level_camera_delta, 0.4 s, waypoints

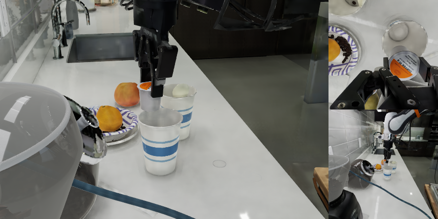R -24 238 631, -6 100 0, 43 2 -90, 49. Camera 413, 0 41 91, 100 0 0

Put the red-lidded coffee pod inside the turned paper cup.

R516499495499505497459
